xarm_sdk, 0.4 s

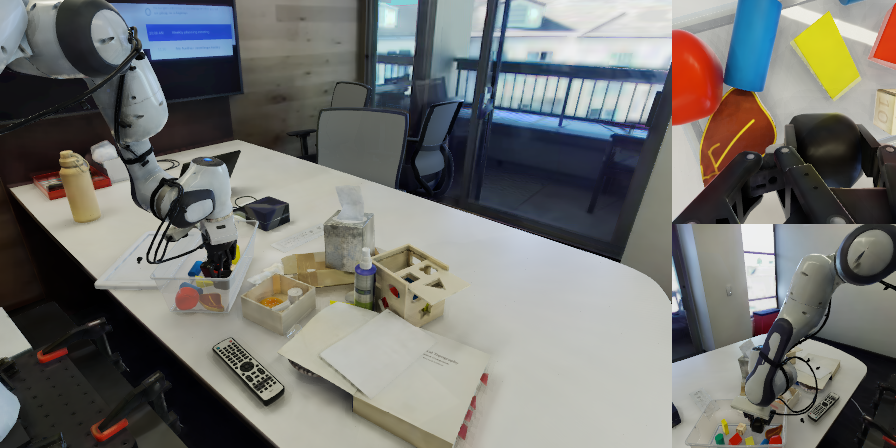R 564 239 40, 5 13 -99, 92 37 10, 46. Camera 41 -599 649, 69 58 -43, 64 -77 -1
arm.set_servo_cartesian([564.3, 239.2, 39.5, 174.5, -6.1, 112.4])
arm.set_gripper_position(442)

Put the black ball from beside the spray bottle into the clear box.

arm.set_servo_cartesian([567.8, 237.1, 35.4, 173.6, -5.6, 113.5])
arm.set_gripper_position(51)
